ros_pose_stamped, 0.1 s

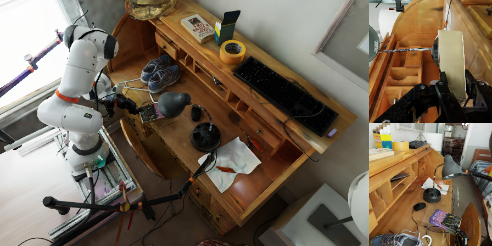R 308 104 249, 43 -90 -3, -2 2 -100, 28. Camera 85 -674 1446, 28 42 -86, 83 -56 0
pose: {position: {x: 0.3081, y: 0.1045, z: 0.2493}, orientation: {x: -0.160, y: 0.698, z: -0.681, w: 0.151}}
gripper: {position: 0.0281}

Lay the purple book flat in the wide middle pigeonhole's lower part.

pose: {position: {x: 0.3090, y: 0.0986, z: 0.2821}, orientation: {x: -0.157, y: 0.686, z: -0.693, w: 0.155}}
gripper: {position: 0.0002}
